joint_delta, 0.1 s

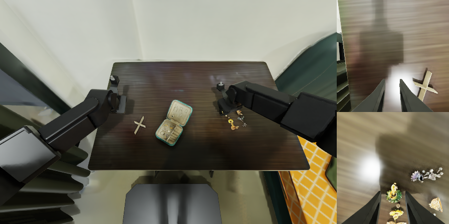R joints -42 30 71 -58 -61 -7 63, 574 -248 17, 0 0 -100, 37 -93 0, 37. L joints 25 -34 -50 89 46 34 -59, 558 230 88, 37 -3 -93, -8 -100 0, 21. Torso joints 21. Base. Camera 221 24 637, 50 0 -87, 0 -100 0

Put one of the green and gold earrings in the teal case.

R501496501512500504495502 L500500500500500500500501 B500500500
